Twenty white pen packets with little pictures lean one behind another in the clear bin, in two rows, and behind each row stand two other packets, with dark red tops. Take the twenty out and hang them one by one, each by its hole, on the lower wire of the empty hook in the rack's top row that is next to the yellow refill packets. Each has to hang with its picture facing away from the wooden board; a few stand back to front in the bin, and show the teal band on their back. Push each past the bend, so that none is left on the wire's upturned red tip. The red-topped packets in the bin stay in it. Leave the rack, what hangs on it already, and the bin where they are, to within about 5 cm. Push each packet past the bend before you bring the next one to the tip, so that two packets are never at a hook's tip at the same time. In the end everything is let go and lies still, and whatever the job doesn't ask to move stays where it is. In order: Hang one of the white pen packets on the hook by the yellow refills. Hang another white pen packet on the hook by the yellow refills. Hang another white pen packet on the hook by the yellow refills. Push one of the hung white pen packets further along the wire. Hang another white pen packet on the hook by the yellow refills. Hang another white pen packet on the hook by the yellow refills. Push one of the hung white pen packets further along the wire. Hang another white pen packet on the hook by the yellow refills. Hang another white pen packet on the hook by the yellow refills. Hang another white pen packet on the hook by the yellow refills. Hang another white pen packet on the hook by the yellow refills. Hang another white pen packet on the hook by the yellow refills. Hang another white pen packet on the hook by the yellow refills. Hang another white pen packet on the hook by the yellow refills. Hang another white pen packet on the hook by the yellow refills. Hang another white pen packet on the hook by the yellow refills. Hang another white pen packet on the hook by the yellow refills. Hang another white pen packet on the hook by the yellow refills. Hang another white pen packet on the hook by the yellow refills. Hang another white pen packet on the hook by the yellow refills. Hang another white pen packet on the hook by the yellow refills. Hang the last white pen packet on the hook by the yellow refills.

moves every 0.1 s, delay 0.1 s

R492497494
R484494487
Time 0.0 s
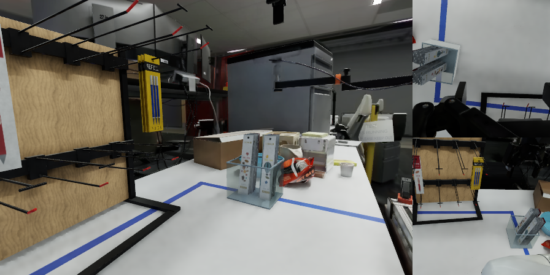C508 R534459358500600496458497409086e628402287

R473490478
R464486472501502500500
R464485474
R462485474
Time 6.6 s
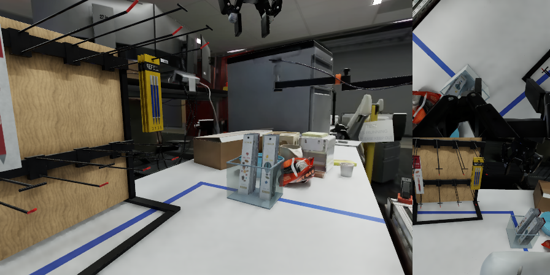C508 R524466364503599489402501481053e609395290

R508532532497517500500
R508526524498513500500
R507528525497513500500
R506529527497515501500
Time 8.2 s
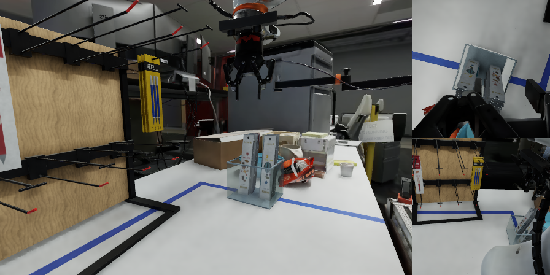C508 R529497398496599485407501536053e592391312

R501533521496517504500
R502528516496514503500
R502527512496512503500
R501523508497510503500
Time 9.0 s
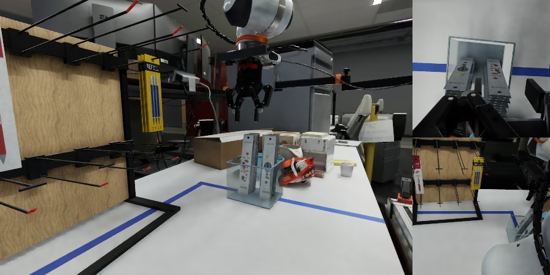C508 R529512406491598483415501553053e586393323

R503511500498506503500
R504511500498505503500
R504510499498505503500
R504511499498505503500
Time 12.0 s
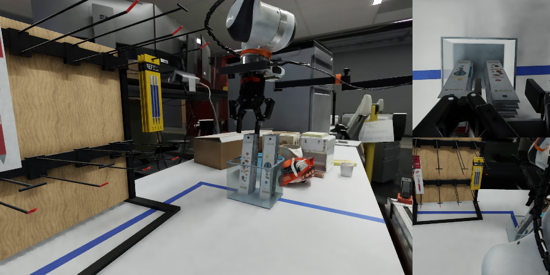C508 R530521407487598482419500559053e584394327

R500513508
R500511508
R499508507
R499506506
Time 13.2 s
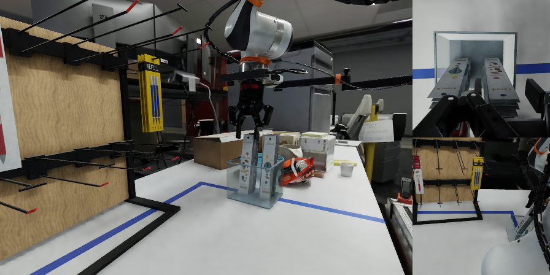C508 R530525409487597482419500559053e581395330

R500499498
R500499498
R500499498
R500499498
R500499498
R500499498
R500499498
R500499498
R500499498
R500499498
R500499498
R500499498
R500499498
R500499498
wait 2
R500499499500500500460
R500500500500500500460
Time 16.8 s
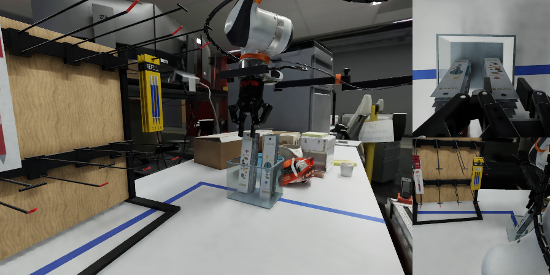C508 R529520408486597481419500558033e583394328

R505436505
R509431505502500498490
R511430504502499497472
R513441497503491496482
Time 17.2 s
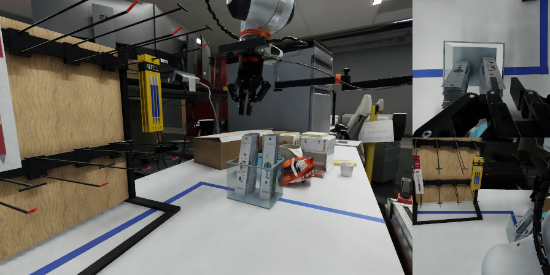C508 R529500408484597480418498557009e588392321

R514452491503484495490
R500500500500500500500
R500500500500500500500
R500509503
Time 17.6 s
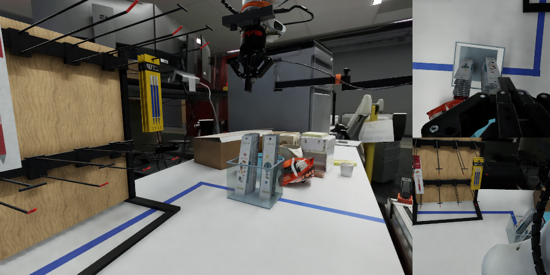C508 R530489406486597480414498551000e591391315

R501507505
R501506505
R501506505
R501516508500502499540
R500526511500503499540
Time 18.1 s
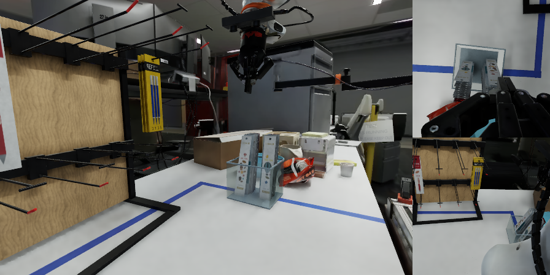C508 R530490405486597479414498551002e591392316

R498538514499505500540
R496547515499506500540
R496545514498505501532
R496543511499505501523
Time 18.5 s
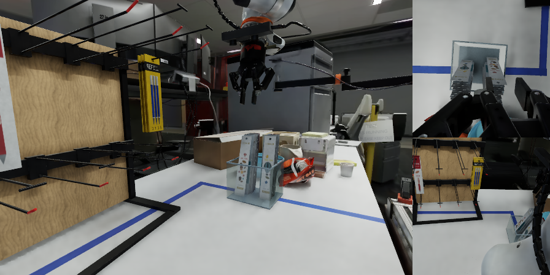C508 R530499408486597478416500554034e588392321

R496538509499504501515
R496533507500503501506
R497522505
R497518504501502502500
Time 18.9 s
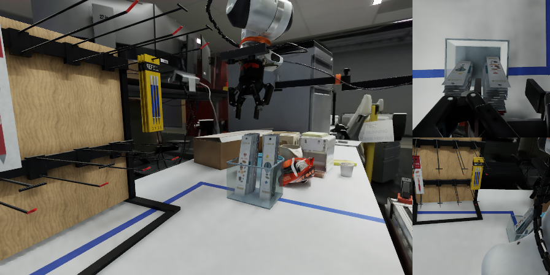C508 R530511410485596476419502558053e584394327

R497515503
R497515502
R498514502
R498514502501501501500
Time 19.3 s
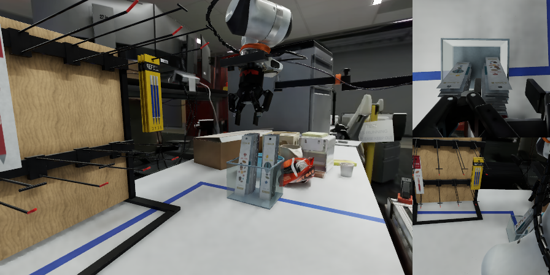C508 R530515410484596476419502559053e583394329

R497513502
R497513502
R497513502
R497510502
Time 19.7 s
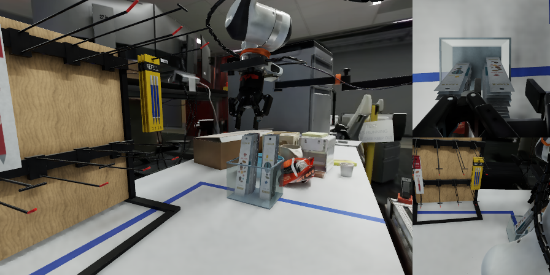C508 R530518410484596476420502560053e582395330

R497507502
R497504502
R497502502
R498502501
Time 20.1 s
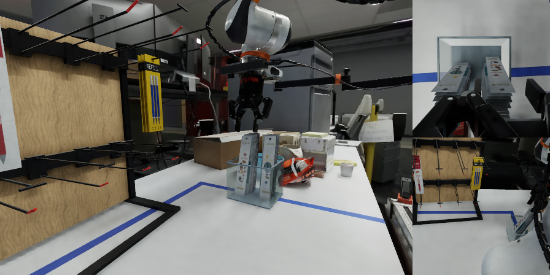C508 R529519410484596476420501560053e581395331

R499501500
hold
hold
hold
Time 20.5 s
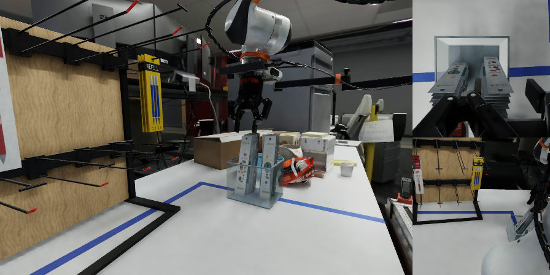C508 R529520410483596477420500560053e581395331

hold
R499503498
R498507497
R498509497499500501500
R498508497
R499509500
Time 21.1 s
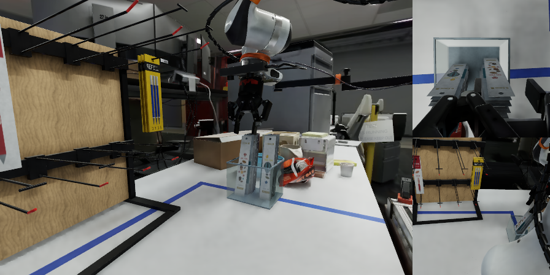C508 R528521409483596477420500560053e581395331

R500510501
R501511502
R501510502
R501508502
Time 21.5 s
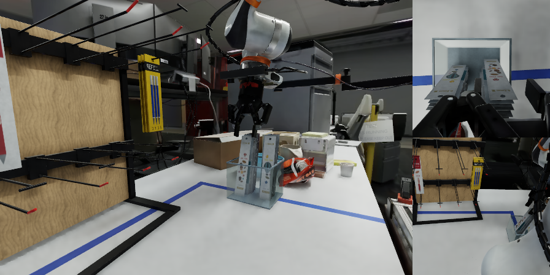C508 R528524409482596476420500560053e581396332

R500505502
R500502502
R500501502
R500501502
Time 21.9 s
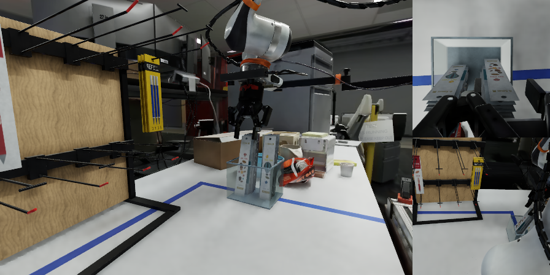C508 R529525409482596476420500560053e580396333

R500501502
R500501502
R500501502
hold
hold
hold
R500499502
R500499502
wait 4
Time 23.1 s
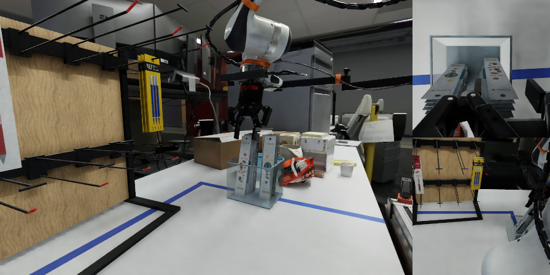C508 R529525410482596476420500560053e580396333

hold
hold
hold
R500499498
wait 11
R501498499
R501498499
R501498499
R501498500
hold
hold
hold
hold
hold
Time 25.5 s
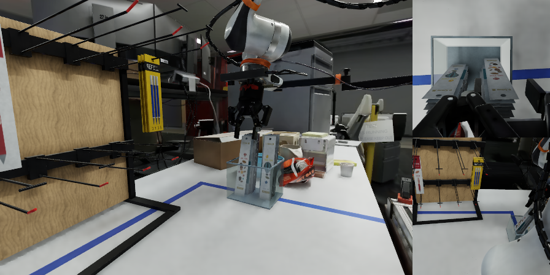C508 R529525409482595476420500560053e580396333

hold
hold
R500501499
R500502499
R500502499
R500502499
R500502499
R500502499
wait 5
R500501502
R500501503
R500501503
R500501503
R500501503
R500501503
R500501503
R500501503
R500501503
R500501503
R499501503
R499501502
R499501502
hold
hold
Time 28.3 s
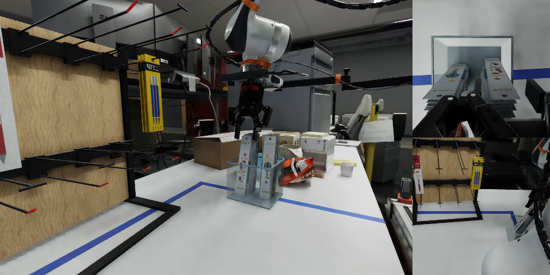C508 R529525410482596476420500560053e580396333

hold
hold
hold
hold
hold
hold
hold
R500499499
hold
hold
hold
hold
hold
hold
hold
hold
R500499498
R500499498
R500499498
R500499498
R501499499
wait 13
R500500499500500500460
R500500500500500500460
R500500500500500500460
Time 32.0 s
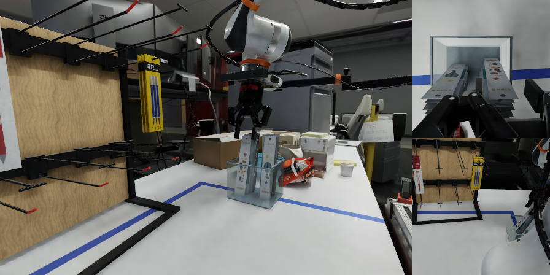C508 R529525410482596476420500560046e580396333

R500500500500500500460
R500500500500500500467
R500500500500500500467
R500500500500500500467
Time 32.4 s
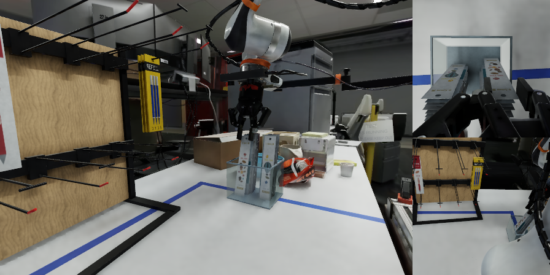C508 R529525410482595476420500560033e580396333

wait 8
R500494500
R500488500
R501474502
R502462504
R504446507
R505435510
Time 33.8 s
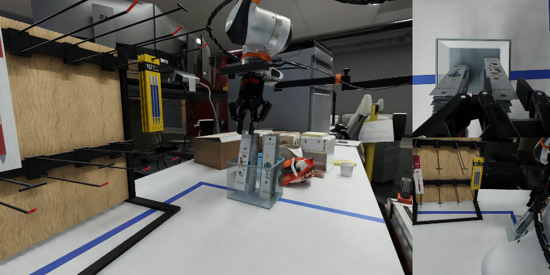C508 R529518409482595476419500559033e582395330

R506429509500500499490
R507428508501498499490
R508439500502491498490
R508450492503484498490
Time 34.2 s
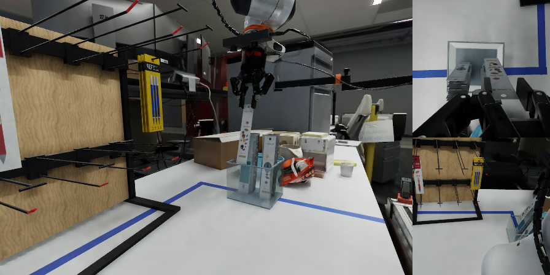C508 R531498410483595475418500557033e587393323

R508463481504478497490
R506472472504475498490
R505480465505473498490
R505486460505472498490
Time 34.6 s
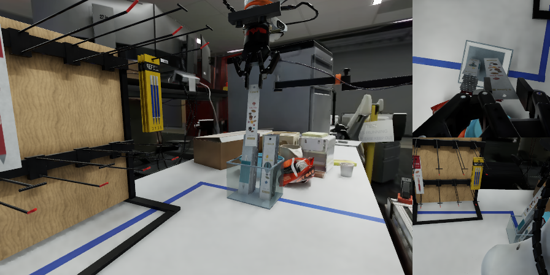C508 R534485405490596475408500540033e592392316

R507490456506472499490
R507492454506472500490
R506492454506472500490
R505491453506472501490
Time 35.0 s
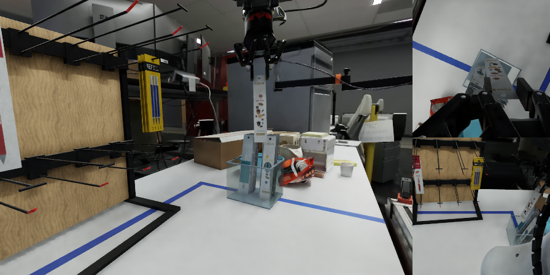C508 R536481391498597478401501510033e599391305

R501491453507472501490
R498491454507472501490
R494491455507472502490
R490491456506472502490
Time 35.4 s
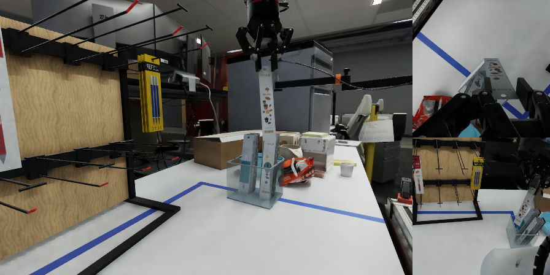C508 R536478377503598483401500483033e606393295

R486492457506472502490
R483492459506471502490
R480493461506471503490
R477493463506472503490
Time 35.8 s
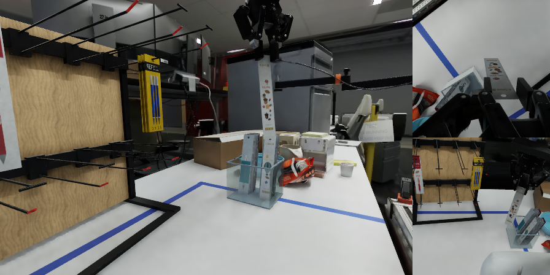C508 R532475365505599487408499460033e613396289

R475493465506472503490
R472493466506472504490
R470494466505472504490
R468494466505472505490
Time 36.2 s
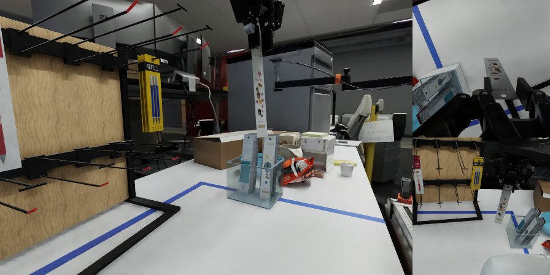C508 R525472352506600494425500434033e619398288

R466495466504472506490
R464496466504471507490
R462497465503477506490
R461499464502483506490
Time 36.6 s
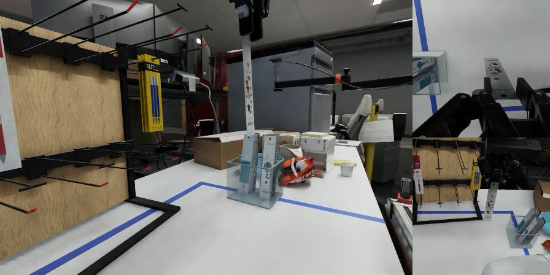C508 R518471342504600499445502417033e622399288

R462499466501489505490
R469499476500492505490
R468500484499496504490
R466500489499498504490
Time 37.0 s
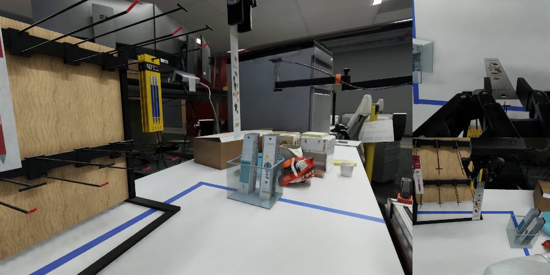C508 R512471333503600501452502412033e622399289

R464501491498499503490
R464500491498499503490
R465500492
R467499492
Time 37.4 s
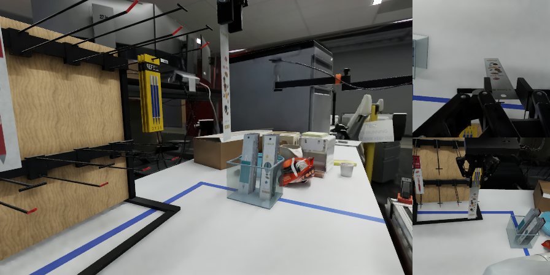C508 R508471332502600501454502411033e620397290

R469499492
R470499492
R470499492
R471499492
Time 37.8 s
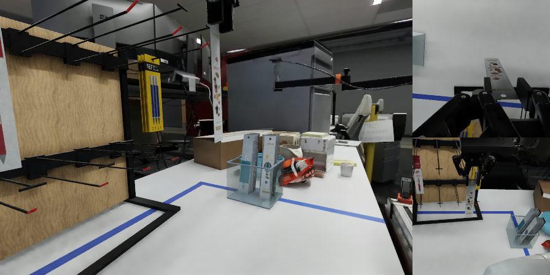C508 R505471331502600501454502411033e617396291

R474499493
R477499494
R479498495
R480498495499501503490
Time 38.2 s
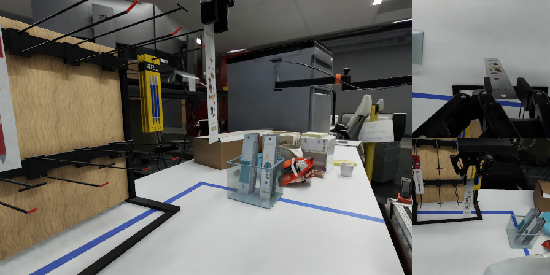C508 R502471330501600500454501411033e615396292

R483499496
R488500497
R494500499
hold
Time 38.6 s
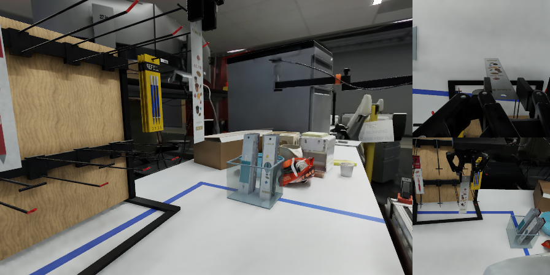C508 R498471329500600500453500412033e613395293

hold
R502499500
R502500500
R502500500
R502500500
R502500500
R502500500
R502500500
R502500500
R502500500
R502500500
R502501500
R502501500
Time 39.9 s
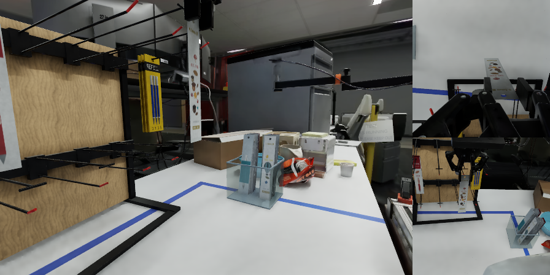C508 R498471329499600500453500412033e613395293

R502502500
R502502500
R502501500
hold
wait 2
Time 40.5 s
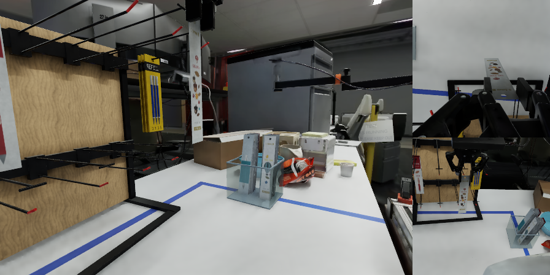C508 R498471329500600500453500412033e613395293

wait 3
R497500502
R494501503
R491500505
R488500506
R488500506
R486500508
R484499508
R485498508
R484498509
